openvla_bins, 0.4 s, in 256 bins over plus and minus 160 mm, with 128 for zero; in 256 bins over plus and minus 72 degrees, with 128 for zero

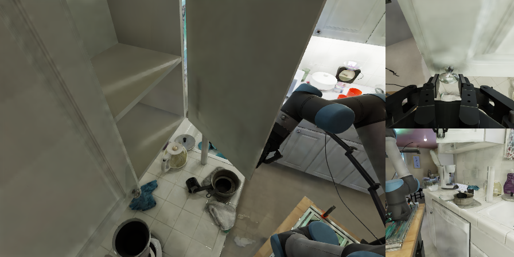R 209 114 690, -55 79 26, -59 -59 56, 30. Camera 1096, 0 -69 -72

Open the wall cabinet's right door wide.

141 119 137 128 124 123 0
